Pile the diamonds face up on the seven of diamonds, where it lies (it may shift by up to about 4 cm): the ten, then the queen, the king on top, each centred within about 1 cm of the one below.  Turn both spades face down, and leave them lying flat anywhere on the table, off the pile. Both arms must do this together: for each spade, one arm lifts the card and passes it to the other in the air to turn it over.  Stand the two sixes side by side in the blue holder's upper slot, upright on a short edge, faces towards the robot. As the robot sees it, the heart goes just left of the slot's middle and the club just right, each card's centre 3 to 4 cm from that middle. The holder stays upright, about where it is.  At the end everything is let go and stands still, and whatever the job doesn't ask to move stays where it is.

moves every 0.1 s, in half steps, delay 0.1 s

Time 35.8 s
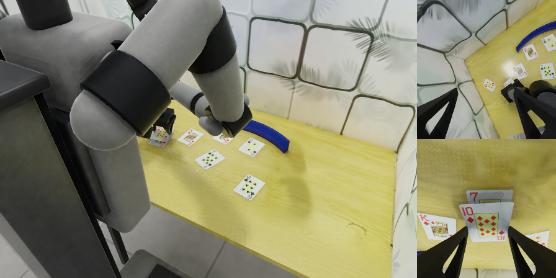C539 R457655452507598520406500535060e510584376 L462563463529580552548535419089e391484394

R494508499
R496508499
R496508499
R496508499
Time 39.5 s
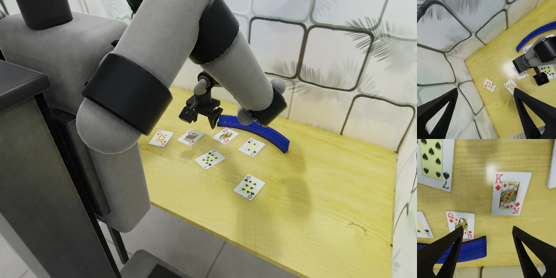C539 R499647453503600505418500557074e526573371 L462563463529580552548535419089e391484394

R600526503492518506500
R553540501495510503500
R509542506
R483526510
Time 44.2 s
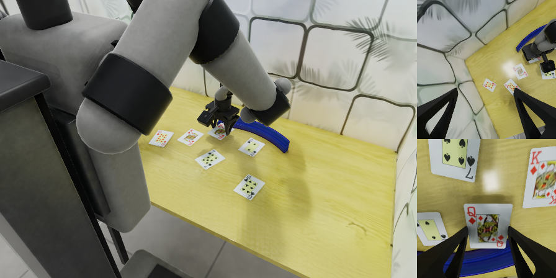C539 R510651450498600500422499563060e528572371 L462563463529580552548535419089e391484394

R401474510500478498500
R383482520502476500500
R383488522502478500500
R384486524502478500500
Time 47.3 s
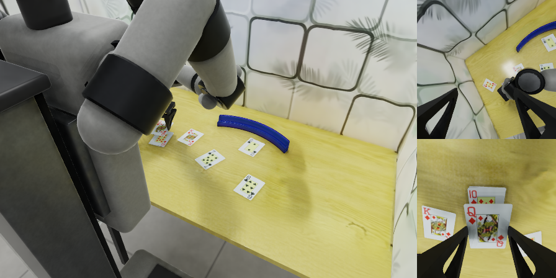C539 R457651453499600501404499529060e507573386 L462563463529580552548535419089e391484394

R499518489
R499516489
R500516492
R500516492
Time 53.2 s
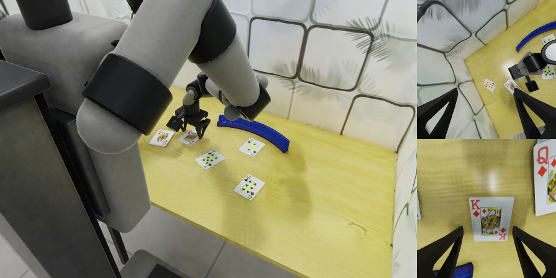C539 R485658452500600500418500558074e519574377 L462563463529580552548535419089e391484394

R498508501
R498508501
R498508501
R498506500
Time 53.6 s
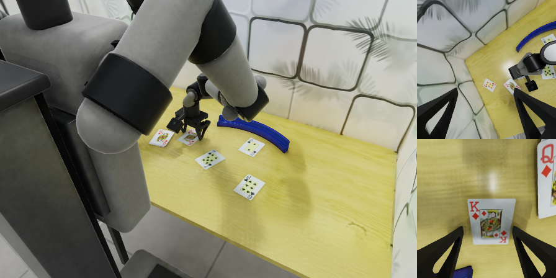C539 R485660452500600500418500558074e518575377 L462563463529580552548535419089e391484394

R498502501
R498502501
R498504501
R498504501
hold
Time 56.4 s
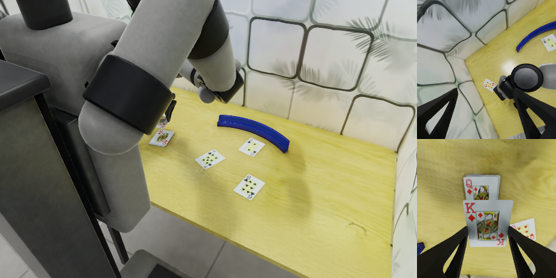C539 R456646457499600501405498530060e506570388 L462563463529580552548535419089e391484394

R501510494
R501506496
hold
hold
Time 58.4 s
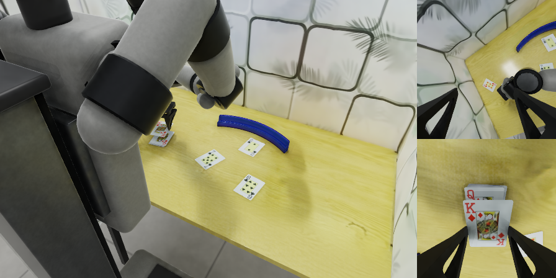C539 R457652454500600501404500529060e505573387 L462563463529580552548535419089e391484394

R503516495
R501514494
R500512494
R501510496
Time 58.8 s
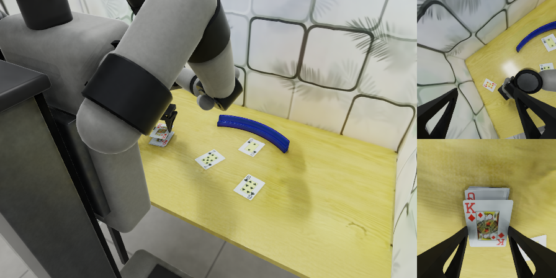C539 R457654453500600501404500529060e505574386 L462563463529580552548535419089e391484394

R503512495
R503512495
R501514494
R501514494
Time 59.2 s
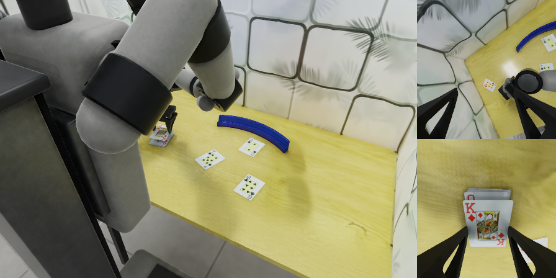C539 R457655453500600501404500529060e505574386 L462563463529580552548535419089e391484394

R501514494
R499510496
R501510496
R501506496
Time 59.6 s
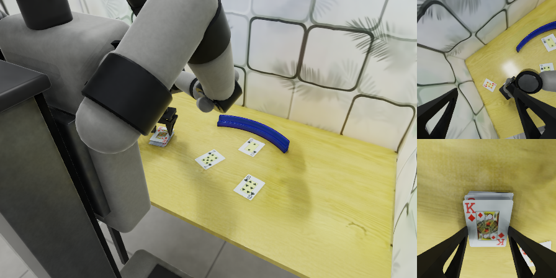C539 R457657452500600501404500529060e505575386 L462563463529580552548535419089e391484394

R501506496
R500504498
hold
hold
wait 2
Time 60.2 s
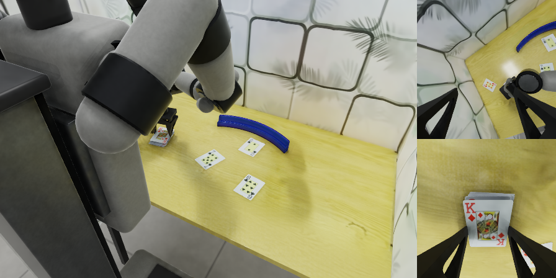C539 R458657452500600501404500529060e505575386 L462563463529580552548535419089e391484394

hold
R500500500500500502516
R500500500500500502517
R500500500500500500512
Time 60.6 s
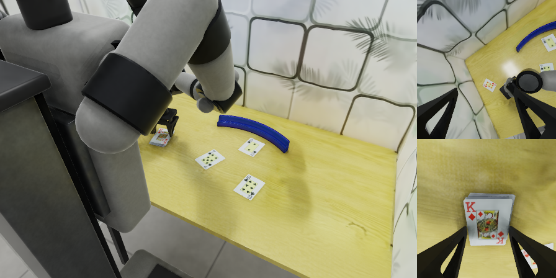C539 R458658452500600501404500529068e505575386 L462563463529580552548535419089e391484394

hold
hold
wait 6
R498488500
R500476500
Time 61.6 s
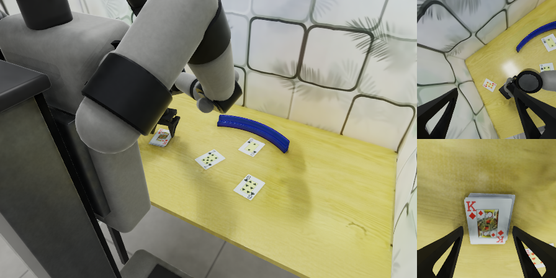C539 R458658452500600501404500529074e506575385 L462563463529580552548535419089e391484394

R505450497500502500500
R512434495
R546446473500516498500
R575470447500530498500
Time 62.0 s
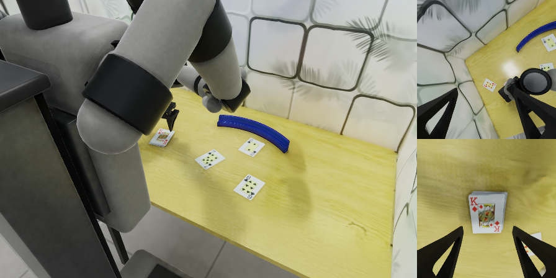C539 R457648451498600501405498532074e511573382 L462563463529580552548535419089e391484394

R603498427497536497500
R608510424495536497500
R599508426497536497500e577472418
R589506426498536500500e566466420
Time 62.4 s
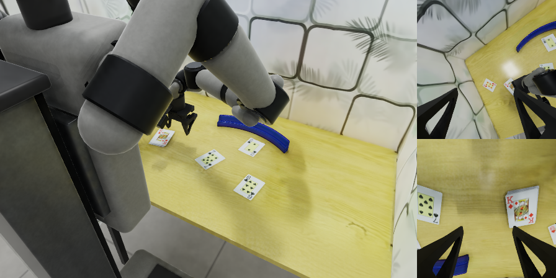C539 R475645439500600502416499554074e528571368 L462563463529580552548535419089e391484394

R589504426498536501500
R595500434500536500500
R581520440500532500500
R567538447498526500500
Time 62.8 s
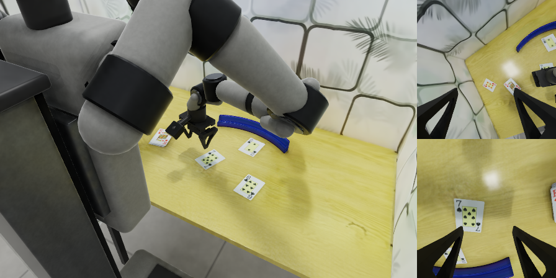C539 R493647425500600501431499572074e538566353 L462563463529580552548535419089e391484394

R537548468498516500500
R509546488
R496532501
R494518500
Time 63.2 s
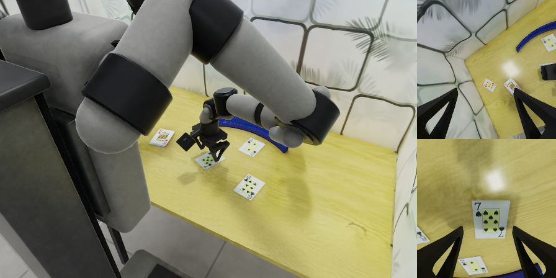C539 R500655420500600500439500579074e540566347 L462563463529580552548535419089e391484394

R496510501
R498510501
R500508500
R500504500
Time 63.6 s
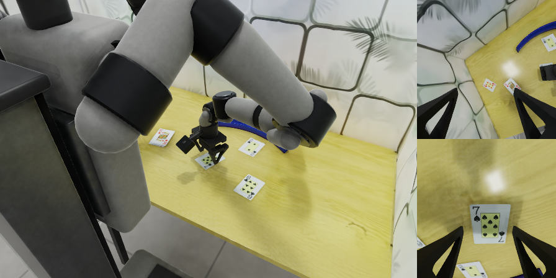C539 R500657420500600500439500579074e540567347 L462563463529580552548535419089e391484394

hold
hold
R498506501
R498510500
R499512498
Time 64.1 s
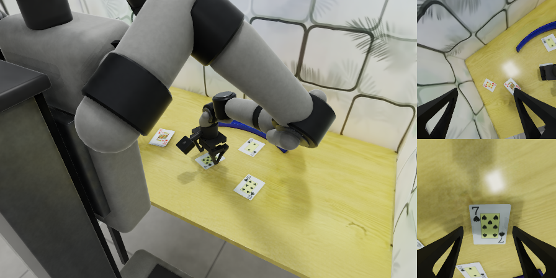C539 R500657420500600501439500579074e539568347 L462563463529580552548535419089e391484394

R499512498
R500510500
R498510500
R498508500
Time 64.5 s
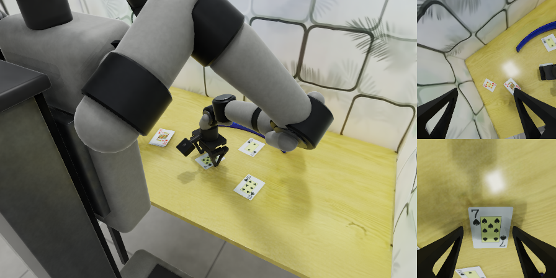C539 R500659420500600501439500579074e539569348 L462563463529580552548535419089e391484394

R498506500
R498504500
R498504500
R498504500
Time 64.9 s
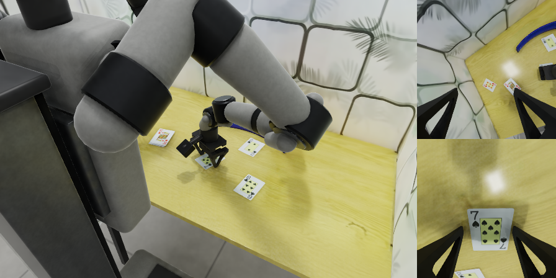C539 R500660420500600501439500579074e539569348 L462563463529580552548535419089e391484394

R498506500
R500504500
R500506500
R500506500500498502477
R500506500500500502477
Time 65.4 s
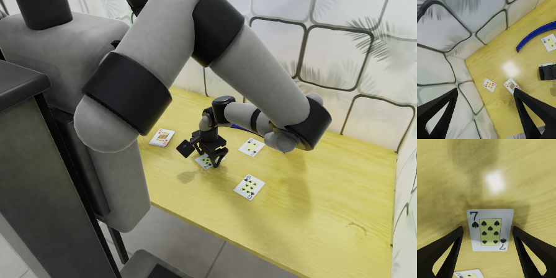C539 R500661420500600500438500579071e538570348 L462563463529580552548535419089e391484394

R500506500502502500487
R499506496500502500494
R499506496500500502494
R497504495500500502494
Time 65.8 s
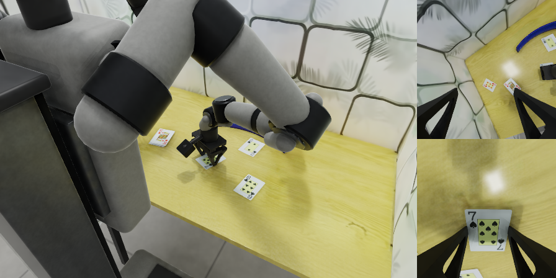C539 R500660421500600501438499579060e539569348 L462563463529580552548535419089e391484394

R499506496498500501504
R499506496
R501506496
R501506494
R501506494
R501504494
R501506494
R501506494
R501504496
R501504494
R501504494
R501504494
R501504496
R501490496
R501476496
R498438500500502502500
R501410502497502503500
R519414513491512512500 L513506499500504498490
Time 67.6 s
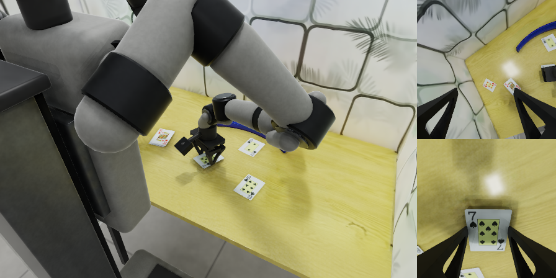C539 R497655419497600499438499579060e540568347 L462563463529580552548535419089e391484394

R532432519486520521500 L523512500501508494490
R538452514483522525500 L550528498501520488495
R533464506481520526500 L573540496500528484500
R529466509483520527500 L594556487497534481500
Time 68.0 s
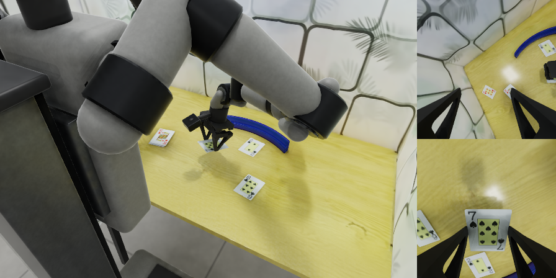C539 R502644421480597490450499587060e542562347 L468565464538577552544534417079e392485397

R528464511487520528500 L604558488498538477500
R526462513488520530500 L608560488496540476500
R528462513488520530500 L604560496496538476500
R526466511488520530500 L607560492494536476500
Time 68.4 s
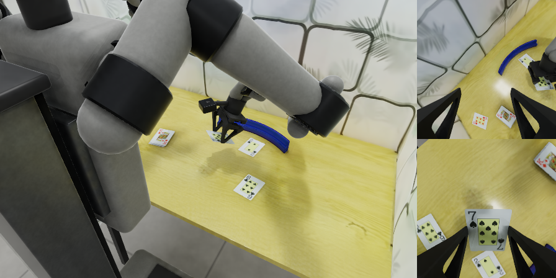C539 R508637424459590485464499593060e543561347 L489576462562569538525528407079e400492410

R522466510490520532500 L607562486492538475500
R522464512492520533500 L601570478489538470500
R522462512494520533500e501490511 L593578474488538466500
R521462514495518534500e501488511 L574594461484536459500
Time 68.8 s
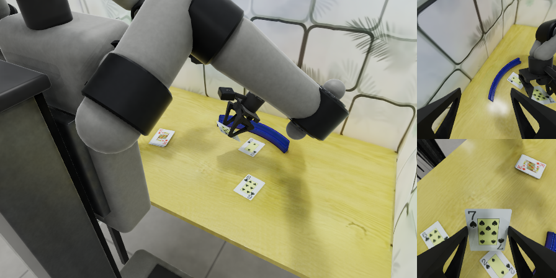C539 R514632425437576487481500598060e543563347 L509587461582554516506521402079e410507423

R526464513496518532500 L559600449481534452500
R524454521500518531500 L523608434478528447500
R522456518500520533500 L500608428477522445500
R519464513500518533500 L474606423477514447500
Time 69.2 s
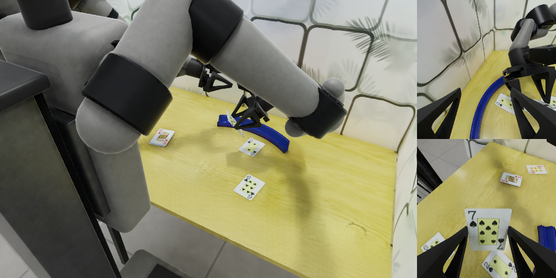C539 R520625428420559497496500600060e543563348 L519604452597521493490512401079e416536433

R520468509502518533500e497504503 L464598423478510447500
R519464513504518532500e499502504 L465592421478508447500
R520464511503518530500 L470590422478506447500
R498472514505510522500 L501558438484504467500
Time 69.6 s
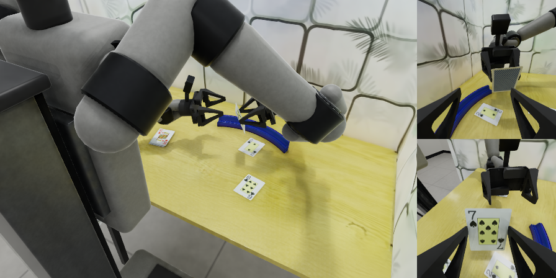C539 R524620429408539510511501599060e542565348 L512622440597481485486505401079e417569428

R482486512505506512500 L530526454489502487500
R480496507502502507500 L536490482498502493500
R486492505 L527482501
R497486505e502486509 L511498499
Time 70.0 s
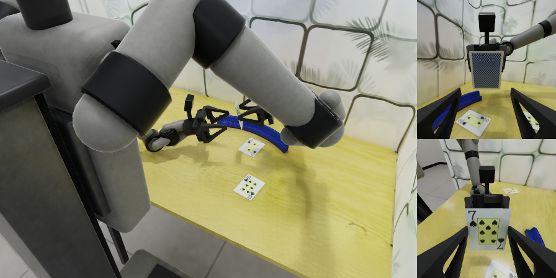C539 R523619431406531515516501599060e542567347 L516626432594468486485499401079e422584420

R499486506e502484509 L508502500e494504500
R501488504 L504502501e492504500
R504484509
R501492504 L495506503
